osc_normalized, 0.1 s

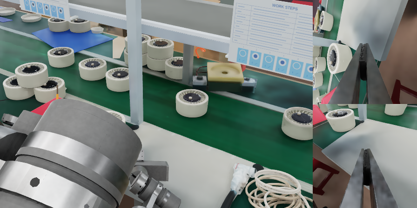R 658 -108 100, 66 56 -51, 62 -78 -5, 0. L 609 72 108, 71 -18 -68, -69 -32 -64, 0. Base. Camera -60 -728 887, 68 52 -51, 61 -79 0

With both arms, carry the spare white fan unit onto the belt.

[0.000, 0.000, 0.000, 0.000, 0.000, 0.000, 1.00, 0.000, 0.000, 0.000, 0.000, 0.000, 0.000, 1.00, 0.030, -0.009, 0.013]
